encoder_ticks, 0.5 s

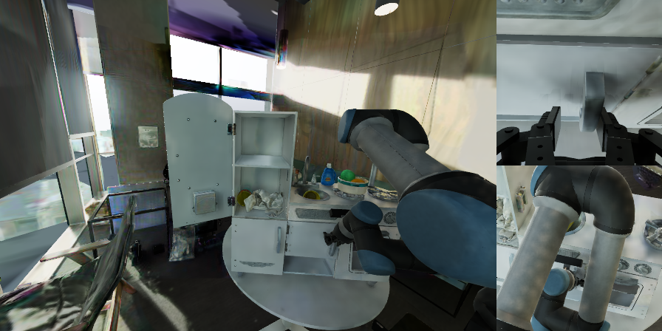R joints -216 -21 138 -242 -86 -6, 442 -140 284, 49 -28 -82, -50 -87 0, 32. Camera 47 489 765, 87 -44 -22, -45 -89 3
-415,1813,3621,-709,1068,1984,32

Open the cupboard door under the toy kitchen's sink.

-331,1829,3643,-742,952,2153,32
